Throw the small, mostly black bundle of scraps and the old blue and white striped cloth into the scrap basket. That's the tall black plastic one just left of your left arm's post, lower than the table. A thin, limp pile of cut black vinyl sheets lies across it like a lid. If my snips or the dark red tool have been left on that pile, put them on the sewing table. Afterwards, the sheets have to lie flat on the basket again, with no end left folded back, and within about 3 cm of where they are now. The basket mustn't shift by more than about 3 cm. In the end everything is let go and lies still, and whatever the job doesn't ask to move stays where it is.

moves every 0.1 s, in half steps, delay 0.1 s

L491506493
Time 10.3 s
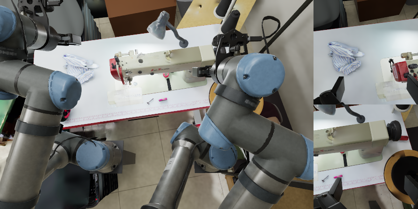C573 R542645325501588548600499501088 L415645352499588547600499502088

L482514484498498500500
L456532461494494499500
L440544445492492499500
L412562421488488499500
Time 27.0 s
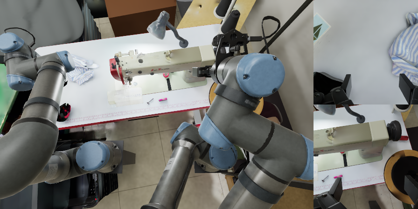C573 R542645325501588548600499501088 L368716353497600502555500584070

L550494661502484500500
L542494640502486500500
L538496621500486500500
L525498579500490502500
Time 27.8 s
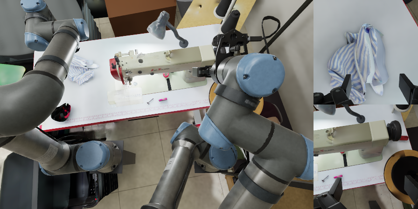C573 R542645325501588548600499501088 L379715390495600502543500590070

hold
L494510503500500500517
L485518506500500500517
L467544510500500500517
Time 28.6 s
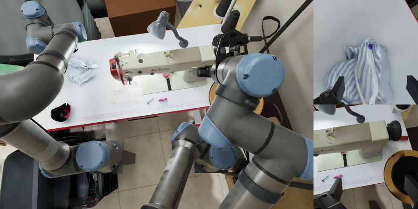C573 R542645325501588548600499501088 L370727393495600502543500590087

L475578509
L492564503
L494554499
L498538500
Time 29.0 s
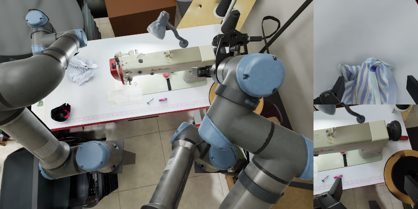C573 R542645325501588548600499501088 L366740394495600503543500590087

L498534500
L500520498
L500512498
hold
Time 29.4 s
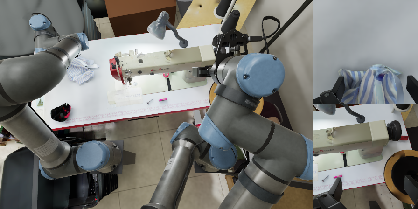C573 R542645325501588548600499501088 L366744394495600503543500590087

hold
hold
hold
hold
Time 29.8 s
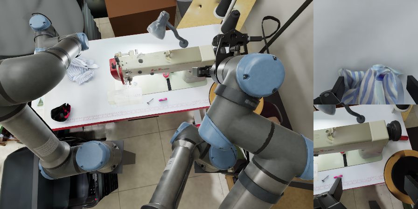C573 R542645325501588548600499501088 L366745394495600503543500590087

hold
L500500500500500500460
L500498500500500500460
L500498500500500500460
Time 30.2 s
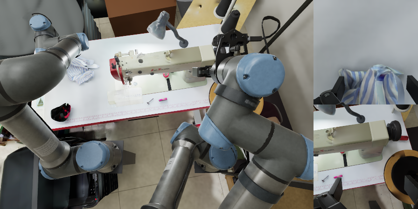C573 R542645325501588548600499501088 L366745394495600502543500590079

L500500500500500500460
L500498500500500500460
L500498500500500500460
L500500500500500500460
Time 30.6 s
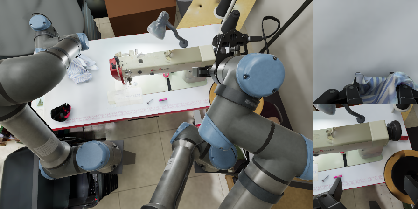C573 R542645325501588548600499501088 L366745394495600502543500590044

L498498502500500500460
L498498502500500500460
hold
hold
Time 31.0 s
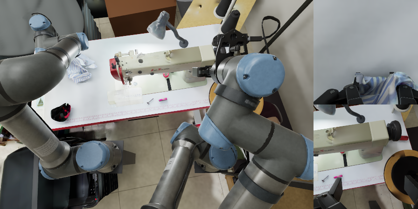C573 R542645325501588548600499501088 L366745394495600502543500590044

hold
hold
hold
hold
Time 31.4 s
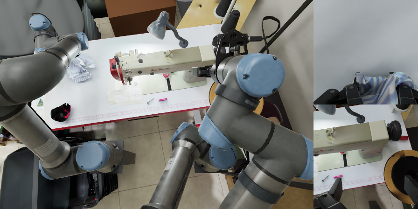C573 R542645325501588548600499501088 L366745394495600502543500590044

hold
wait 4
L502488496
L503474492
L506436485
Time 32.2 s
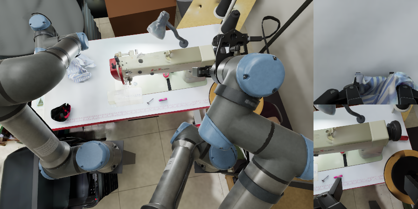C573 R542645325501588548600499501088 L366744394495600502543500590044

L508406481
L509382473
L507376471
L501378458
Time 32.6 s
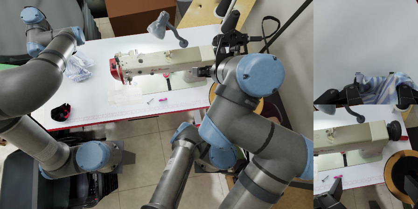C573 R542645325501588548600499501088 L367729390496600501543501590044

L496382449
L484388426500490498490
L476390411500480496490
L466400391498472496490
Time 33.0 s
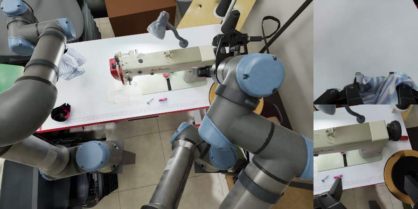C573 R542645325501588548600499501088 L366708379496600501540501592044

L463406385500474496490
L465422389498478496490
L467432400500480496490
L478454431500486496490
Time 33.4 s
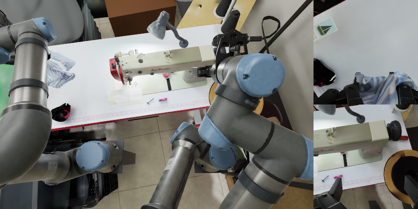C573 R542645325501588548600499501088 L359693359499600499525501597044

L483464454502490498490
L494484481
L497488492
L500494500
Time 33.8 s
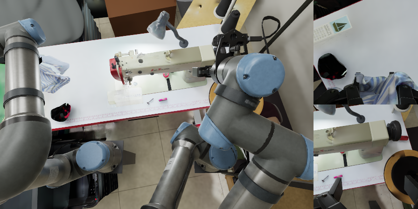C573 R542645325501588548600499501088 L357688352501600500520500598044

L500494500
L500496498
hold
hold
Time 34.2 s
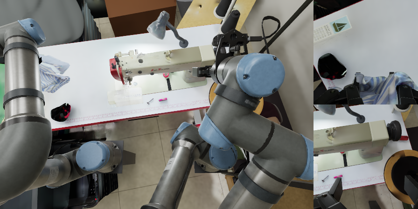C573 R542645325501588548600499501088 L357687352500600500520500598043

hold
hold
hold
hold
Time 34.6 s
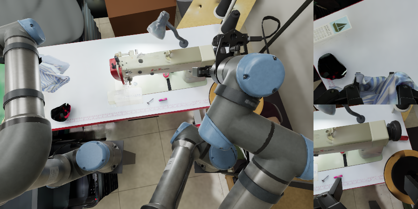C573 R542645325501588548600499501088 L357687352500600500520500598043

hold
hold
hold
hold
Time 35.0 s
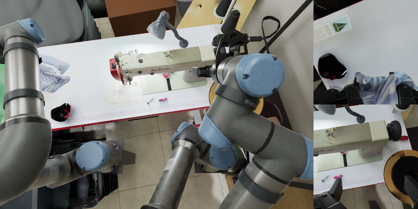C573 R542645325501588548600499501088 L357687351500600500520500598043

hold
hold
hold
hold
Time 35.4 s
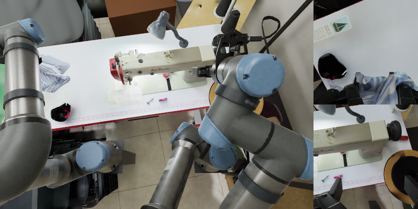C573 R542645325501588548600499501088 L357687351500600500520500598043

hold
hold
hold
hold
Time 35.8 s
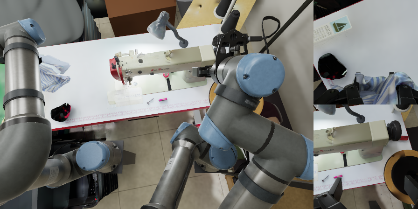C573 R542645325501588548600499501088 L357687351500600500520500598043

hold
hold
hold
hold
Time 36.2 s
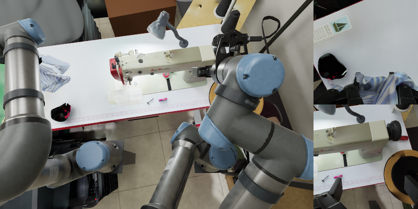C573 R542645325501588548600499501088 L357687351500600500520500598043

hold
hold
hold
hold
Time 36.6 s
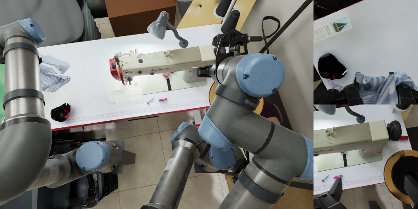C573 R542645325501588548600499501088 L357687351500600500520500598043

hold
hold
hold
hold
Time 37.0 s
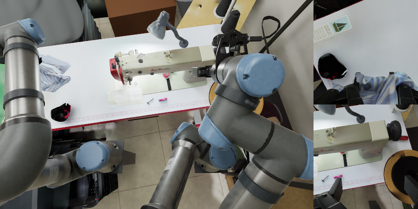C573 R542645325501588548600499501088 L357687351500600500520500598043

hold
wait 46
L497502488
L493504475
L483510438500496500490
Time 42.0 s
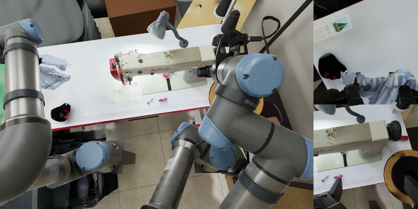C573 R542645325501588548600499501088 L356688350500600500520500598043

L476516411500494500490
L466522375500492500490
L462524363500492500490
L459526350500490500490
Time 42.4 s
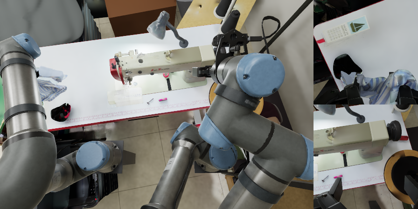C573 R542645325501588548600499501088 L352691333500600500516500599043

L459526350500490500490
L459526350500490500490
L459526350500490500490
L465530349500490500490
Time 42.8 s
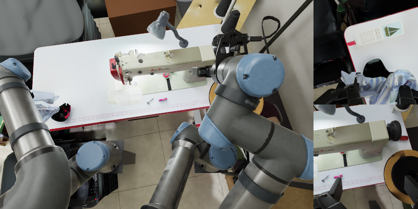C573 R542645325501588548600499501088 L344695306500600500510500600043

L471532348500490500490
L483538349502490504490
L493542350505490507490
L507550352513488514490
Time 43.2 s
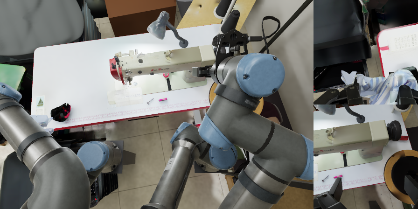C573 R542645325501588548600499501088 L339702278499600501503499600043

L517552355520486518490
L530556361522484523490
L538558363522484523490
L546564366522484521490
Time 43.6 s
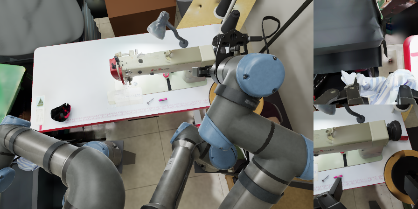C573 R542645325501588548600499501088 L343711252487598511495488599043

L548566367522484521490
L555574375524484523490
L560582380523484525490
L570598399521490527490
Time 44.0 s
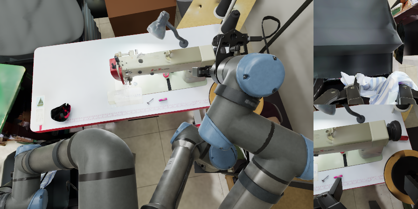C573 R542645325501588548600499501088 L352723228471593523488472595043

L574606414519496528490
L579620443517500528490
L575626460517500530490
L561626481512500521490
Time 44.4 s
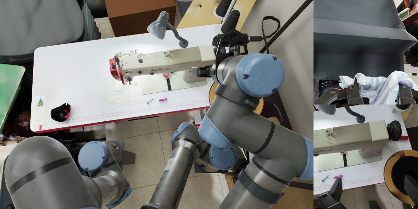C573 R542645325501588548600499501088 L365742213453582532491459591043

L544618487508500515490
L527610495504500504490
L520610498
L512610501
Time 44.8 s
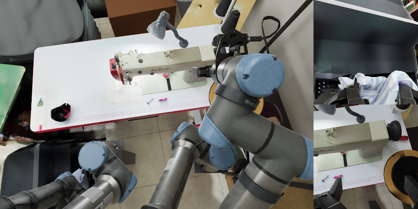C573 R542645325501588548600499501088 L372763211446576536495455589043

L508614503
L505610505
L504608504
L504580504
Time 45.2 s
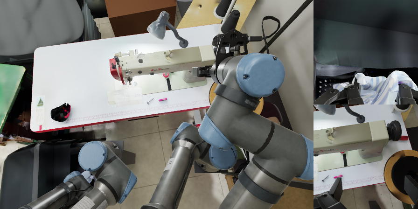C573 R542645325501588548600499501088 L373783211446576536495455589043

L504558504
L502526502
L502514502
hold
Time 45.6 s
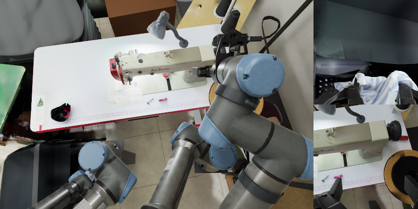C573 R542645325501588548600499501088 L374792211446577536495455589043

hold
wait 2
L502502502502500500532
L500500500502500500532
L500500500500500500532
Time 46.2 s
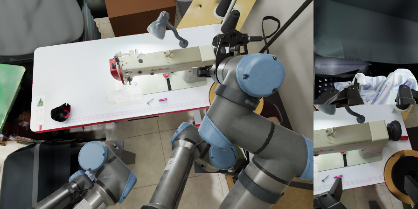C573 R542645325501588548600499501088 L374793211446576536495454589046

L500500498500500500525
L498498498500500500511
hold
L496484498
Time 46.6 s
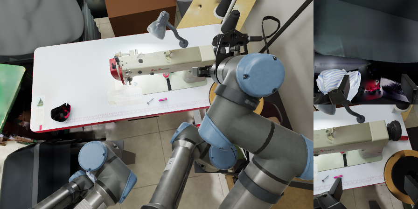C573 R542645325501588548600499501088 L374793212447576537495454589074

L494474497
L492438499
L488414499
L475378507496500498500
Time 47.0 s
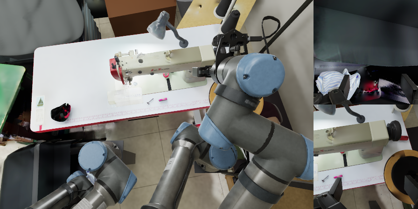C573 R542645325501588548600499501088 L373786211447576537495454589074

L462364514493498495500
L446358530477494473500
L440370533465488456500
L457416527470492462500
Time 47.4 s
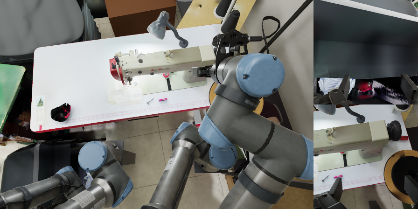C573 R542645325501588548600499501088 L366762214454584529489462592074

L458426531474492467500
L477456527484494478500
L451422543475492469500
L473450527482494478500
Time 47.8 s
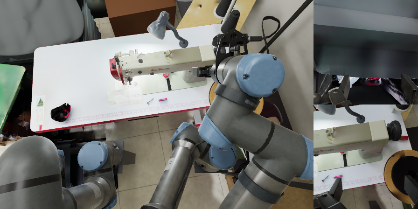C573 R542645325501588548600499501088 L359749220472595512478482596074

L459418562479492473500
L466418585479488471500
L459400624487484476500
L470410633495484487500
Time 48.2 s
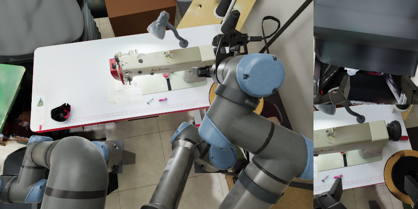C573 R542645325501588548600499501088 L352736232489599498470498595074

L485422645502484496500
L491428650502484496500
L504440654503484494500
L512446654503484494500
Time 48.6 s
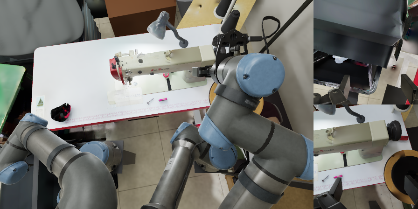C573 R542645325501588548600499501088 L349722259494600498460500592074

L530462657503484494500
L543472654502484496500
L563494648502484496500
L574506641502486496500
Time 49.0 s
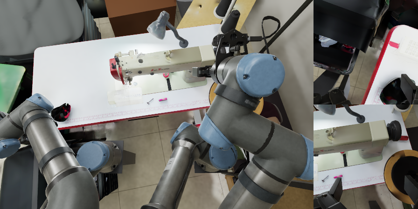C573 R542645325501588548600499501088 L354715287497600499451500587074

L575516617500488496500
L565516598500490496500
L545514564500492496500
L529510542
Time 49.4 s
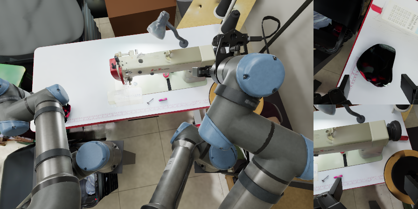C573 R542645325501588548600499501088 L366717309499600500445499583074

L512506516
L507504505
hold
hold
